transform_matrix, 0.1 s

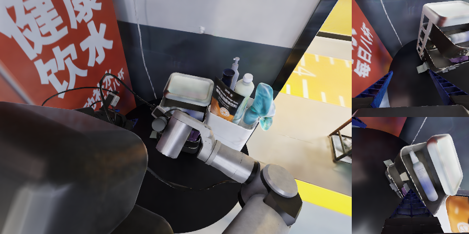R 469 -8 256, 60 28 -75, 79 -35 51, 0. L 439 228 239, 81 -10 -58, -13 -99 0, 103. Camera 55 -162 895, 56 22 -80, 37 -93 0
right matrix: 0.118 0.789 0.603 0.469 0.896 -0.347 0.278 -0.008 0.428 0.507 -0.748 0.256; gripper: 0.000
left matrix: 0.576 -0.130 0.807 0.439 -0.078 -0.992 -0.104 0.228 0.813 -0.003 -0.582 0.239; gripper: 0.103

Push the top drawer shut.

right matrix: 0.124 0.786 0.606 0.508 0.893 -0.354 0.277 -0.004 0.433 0.507 -0.746 0.257
